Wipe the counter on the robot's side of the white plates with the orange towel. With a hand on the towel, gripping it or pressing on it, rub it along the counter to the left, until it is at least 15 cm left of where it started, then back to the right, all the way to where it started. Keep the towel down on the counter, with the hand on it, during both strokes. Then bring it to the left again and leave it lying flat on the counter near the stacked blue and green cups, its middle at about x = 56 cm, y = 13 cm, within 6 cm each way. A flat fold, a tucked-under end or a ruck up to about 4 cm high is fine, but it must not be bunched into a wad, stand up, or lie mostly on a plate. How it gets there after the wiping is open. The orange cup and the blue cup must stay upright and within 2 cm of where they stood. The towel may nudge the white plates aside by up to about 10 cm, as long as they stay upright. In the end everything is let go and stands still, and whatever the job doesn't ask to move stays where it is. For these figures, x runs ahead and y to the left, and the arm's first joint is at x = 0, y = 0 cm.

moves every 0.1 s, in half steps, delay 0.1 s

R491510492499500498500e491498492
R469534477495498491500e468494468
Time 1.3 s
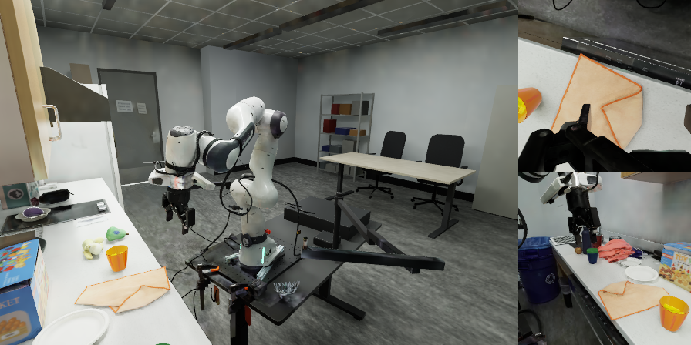C514 R430603460483597518575525439087e505515546

R434574454489498485500e434492434
R392618435482498477500e394494398
R353660433478500472500e358504370
R325692442479504473500e329522354
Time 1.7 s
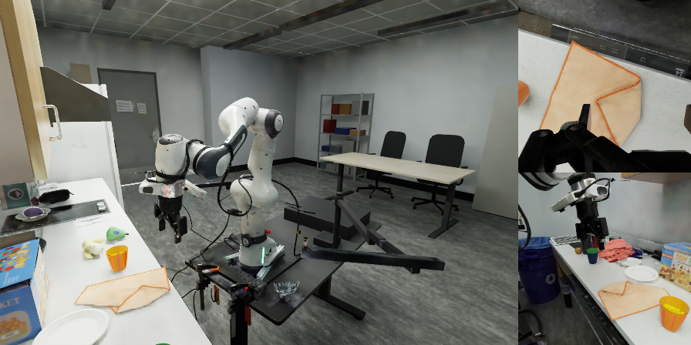C514 R422613455488598513577518439087e498515540

R364646459485504480500e365524385
R363652474487504485500e365538391
R372646482486504490500e374550405
R376638495487506494500e383554421
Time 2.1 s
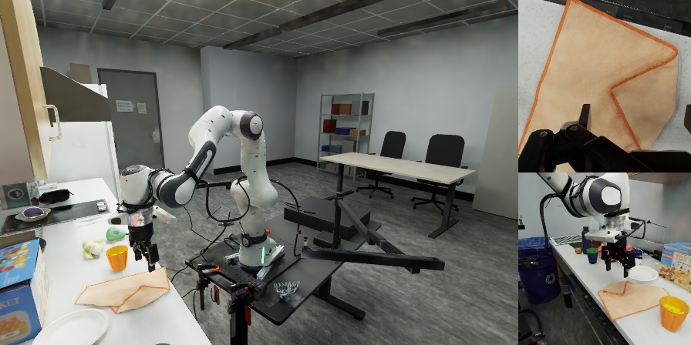C514 R401638452498600505576505436087e479518524

R398612504490506495500e404548439
R432570499493502498500e437534462
R463530489
R484502482
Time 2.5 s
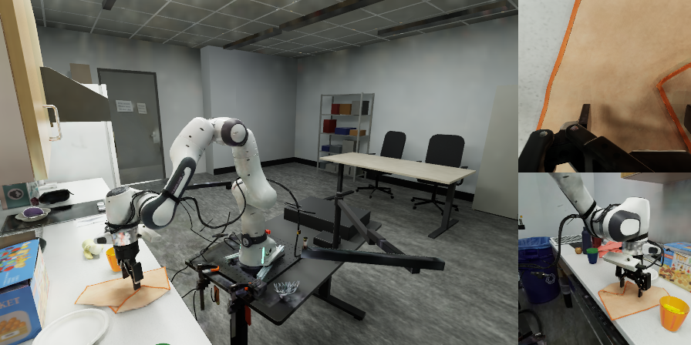C514 R388655454500600502574501433087e466523515

R492490484
R496490487
R497494492
R499498496
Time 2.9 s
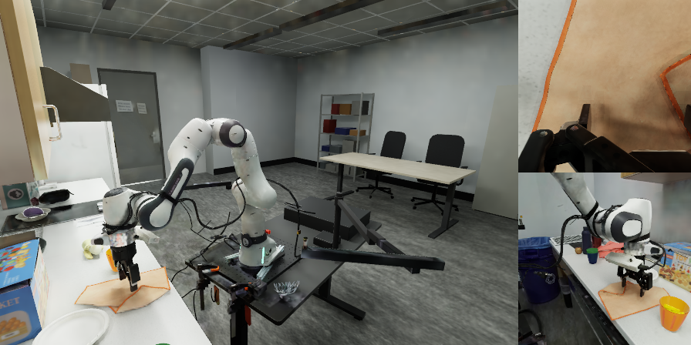C514 R387654452500600501575501434087e465524514

hold
hold
hold
R501514502
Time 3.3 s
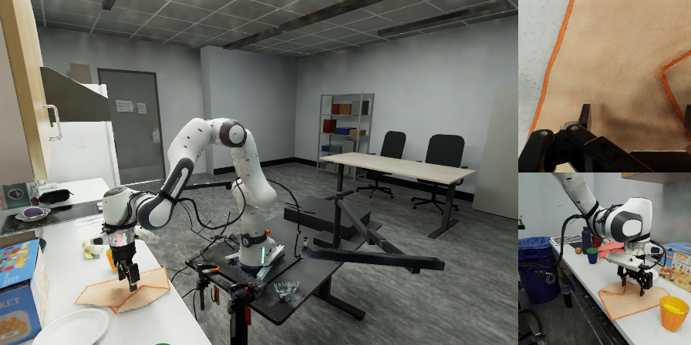C514 R387654452500600500575500434087e465524514

R501528502
R501542502
R501550504
R501554504
R501554504
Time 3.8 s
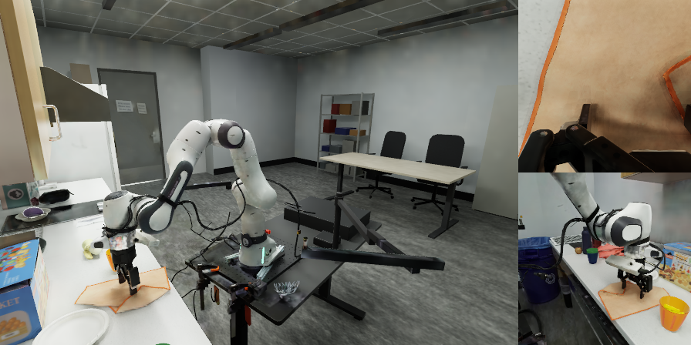C514 R386658451499600500575500434087e463525513

R522550501500506500500
R542554499502512499500
R565552480501522497500
R589552462501532497500
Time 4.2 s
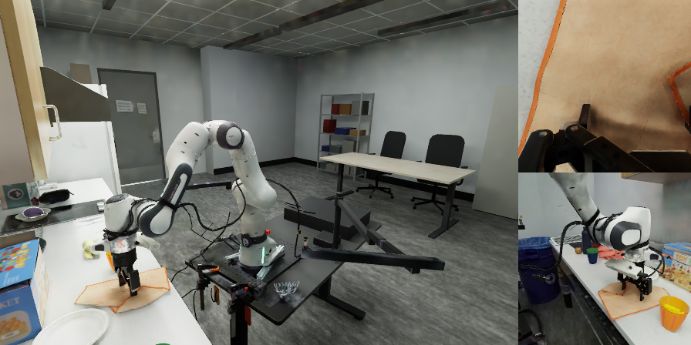C514 R386660451499600499574500433088e463526512

R608552445503538495500
R602554453504528494500
R608554451506528494500
R609554453506532492500
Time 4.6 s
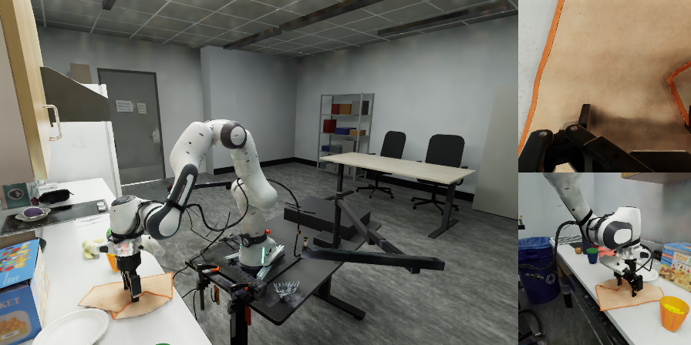C514 R393660444497600497564500423088e465525511

R615554447506536492500
R599554463506528494500
R602554458506530494500
R603554455508532493500
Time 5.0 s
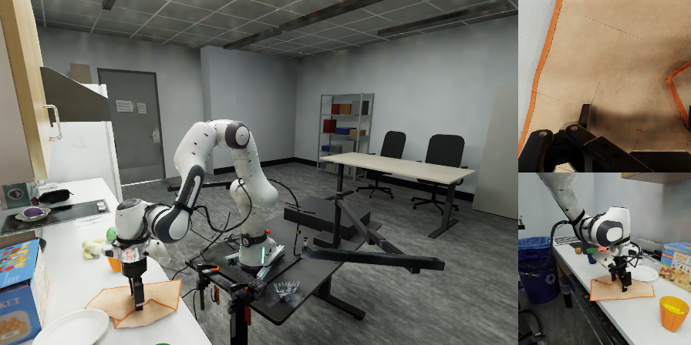C514 R402660436497600497553499415088e468525508

R608552445508536493500
R592552459508528493500
R590554453508530493500
R589554449508532493500
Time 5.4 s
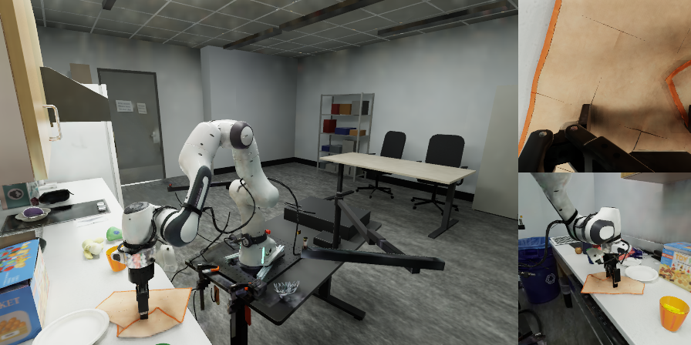C514 R411660428497600496541498409088e470525506

R593554437508538493500
R578554451508530493500
R578554451510522492500
R578554451510518492500
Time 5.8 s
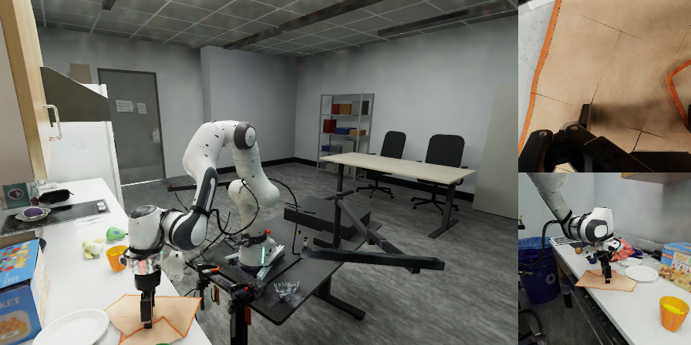C514 R418660420497600495528496404088e472526504

R546554487511508494500
R516552522511500494500
R497552543511496494500
R478550566511486494500
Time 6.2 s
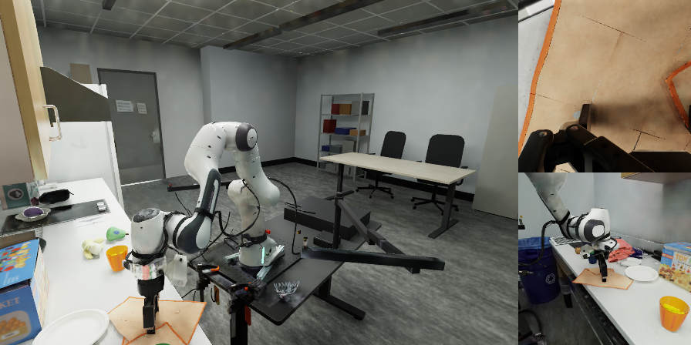C514 R422661416497600496526496403088e473527502

R458550590511476494500
R440550611511468496500
R500500500500500500500
R500500500500500500500
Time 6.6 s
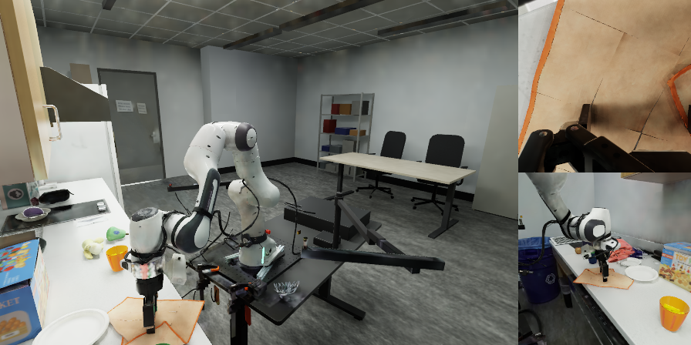C514 R421660417498600495531496405088e473527502

R514502491
R515504493
R511504496
R508504497
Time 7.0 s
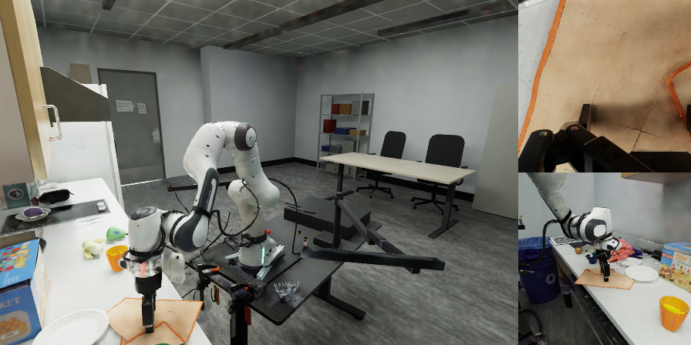C514 R420660416498600495531495405088e472527502

R508504499
R504504501
R503504501
R501504502
